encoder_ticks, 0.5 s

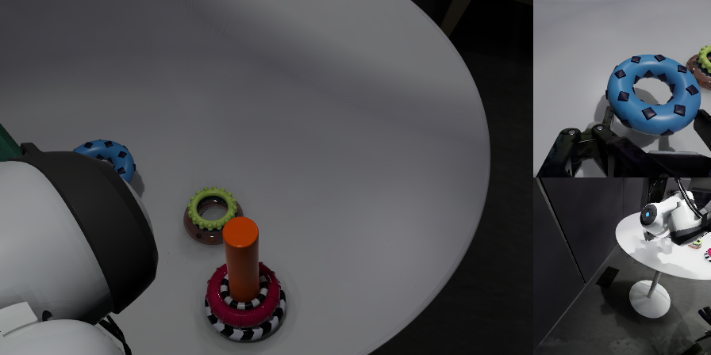R joints 14 45 3 -96 -70 116 -44, 676 15 71, 27 -78 -57, -94 -34 2, 83. Camera 11 -14 950, 55 -19 -81, -33 -94 0
2208,2559,2087,951,1250,3372,1545,83

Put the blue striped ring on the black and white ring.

2184,2301,2097,683,1253,3387,1565,73
